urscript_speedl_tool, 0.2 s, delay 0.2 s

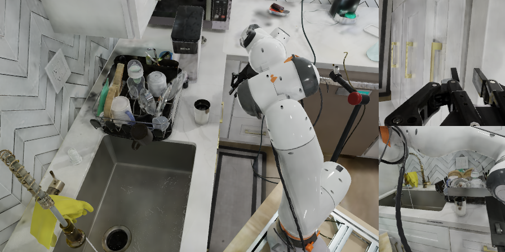R 210 911 974, -51 85 -15, -86 -50 6, 26. Camera 931, 0 76 65, 100 0 0

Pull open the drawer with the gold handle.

speedl(in_tool([-0.082, -0.079, 0.133, -0.12, -0.03, -0.01]), a=5)
rq_move(180)
